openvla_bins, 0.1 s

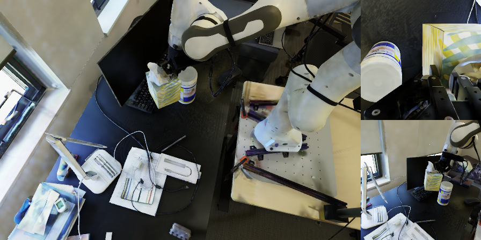R -28 -188 865, -15 51 85, -89 31 -35, 18. Camera 1015, 0 -45 -89

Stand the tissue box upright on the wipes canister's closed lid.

140 109 128 128 126 123 51
